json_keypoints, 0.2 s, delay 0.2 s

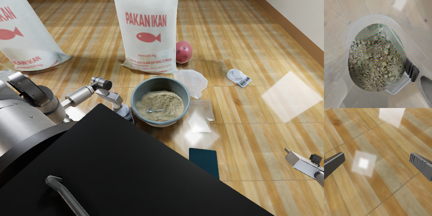R 655 -390 267, 73 2 -68, -1 -100 -4, 92. L 449 655 113, 20 3 -98, 16 -99 1, 58. Base. Head 34 54. Camera 133 33 954, 47 33 -82, 56 -83 -1
{"right": {"points": [567.0, -392.6, 349.3, 655.1, -334.2, 269.5, 654.3, -446.2, 265.4]}, "left": {"points": [424.9, 651.7, 230.5, 454.8, 616.5, 113.1, 442.7, 693.2, 112.7]}, "base": [0.0, 0.0, 0.000], "head": [0.600, 0.948]}

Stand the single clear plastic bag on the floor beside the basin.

{"right": {"points": [567.1, -392.6, 349.6, 655.2, -334.2, 269.8, 654.3, -446.2, 265.5]}, "left": {"points": [375.4, 583.5, 249.5, 405.4, 570.5, 132.6, 397.7, 606.1, 132.3]}, "base": [0.0, 0.0, -0.001]}
